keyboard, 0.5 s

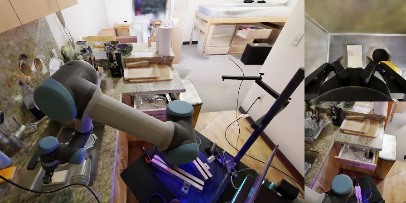R -558 815 346, -34 94 -3, -10 0 99, 76. Camera 882, 0 64 77, 100 0 0

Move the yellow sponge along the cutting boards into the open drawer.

> a1 f30 s1 q1 z6
